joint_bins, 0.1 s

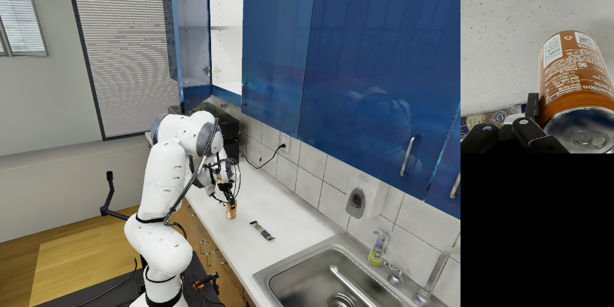R joints 21 16 20 -132 -33 153 74, 432 364 137, 23 -1 -97, 13 99 2, 58. Camera -70 -620 941, 41 81 -42, 89 -45 0

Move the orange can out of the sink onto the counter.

133 131 129 134 128 124 132 50
